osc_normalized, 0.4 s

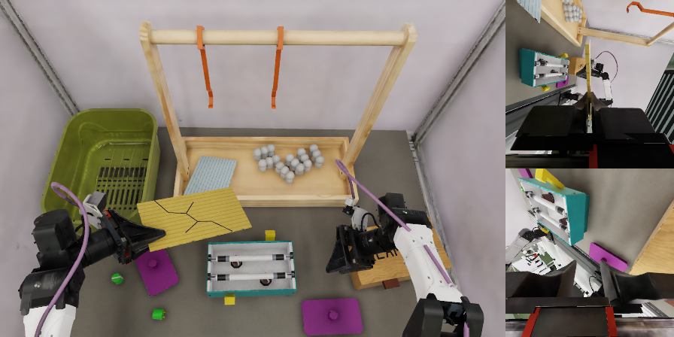R 251 -222 134, 0 65 -76, 12 -75 -65, 51. L 265 193 327, 58 -74 -34, 28 -21 94, 4. Camera 4 -2 1050, 50 0 -86, 1 -100 1

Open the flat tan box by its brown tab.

[-0.048, -0.278, -0.004, -0.296, -0.102, 0.018, -0.54, 0.107, 0.173, 0.120, 0.161, 0.096, 0.253, 1.00]
